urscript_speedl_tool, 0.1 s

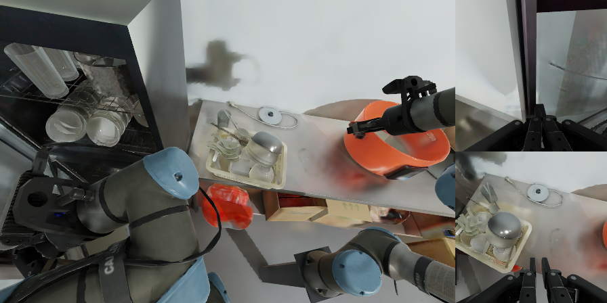R 442 394 380, -11 87 49, 98 1 21, 12. L -310 363 36, -87 42 -26, -28 0 96, 0. Camera 838, 8 82 56, 99 -10 0

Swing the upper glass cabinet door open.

speedl(in_tool([0.000, 0.000, 0.000, 0.00, 0.00, 0.00]), a=5) # right
rq_move(219) # right
speedl(in_tool([0.023, -0.017, 0.050, 0.13, 0.00, -0.08]), a=5) # left
rq_move(255) # left
